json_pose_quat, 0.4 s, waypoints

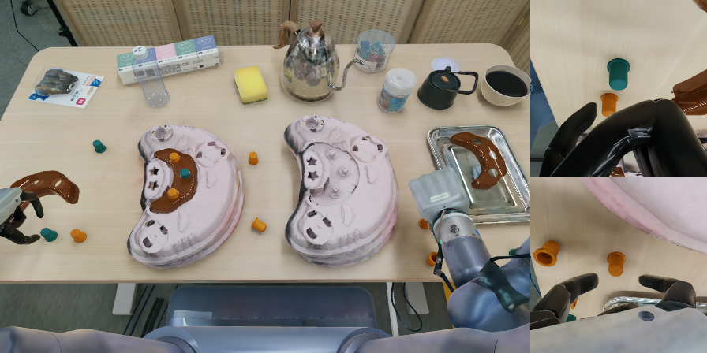R 310 -312 59, 5 -26 -97, 98 18 0, 42, tips 1 95 119, -10 128 143, -19 80 94, -33 81 77, -49 81 65. L 279 464 54, 8 -47 -88, 99 17 0, 39, tips 15 92 117, 36 125 140, 34 77 90, 45 78 69, 61 79 61. Camera 4 4 700, 52 1 -86, 1 -100 -1
{"right": {"position": [0.310, -0.312, 0.059], "rotation": [0.101, 0.635, 0.761, -0.084], "gripper": 0.042, "thumb": [0.001, 0.095, 0.119], "index": [-0.010, 0.128, 0.143], "middle": [-0.019, 0.080, 0.094], "ring": [-0.033, 0.081, 0.077], "little": [-0.049, 0.081, 0.065]}, "left": {"position": [0.279, 0.464, 0.054], "rotation": [0.186, 0.624, 0.742, -0.158], "gripper": 0.039, "thumb": [0.015, 0.092, 0.117], "index": [0.036, 0.125, 0.140], "middle": [0.034, 0.077, 0.090], "ring": [0.045, 0.078, 0.069], "little": [0.061, 0.079, 0.061]}}

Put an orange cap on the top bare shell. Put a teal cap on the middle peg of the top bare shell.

{"right": {"position": [0.310, -0.325, 0.039], "rotation": [0.101, 0.635, 0.762, -0.084], "gripper": 0.041, "index": [-0.010, 0.128, 0.142]}, "left": {"position": [0.279, 0.465, 0.034], "rotation": [0.185, 0.625, 0.742, -0.157], "gripper": 0.044, "thumb": [0.015, 0.093, 0.117]}}
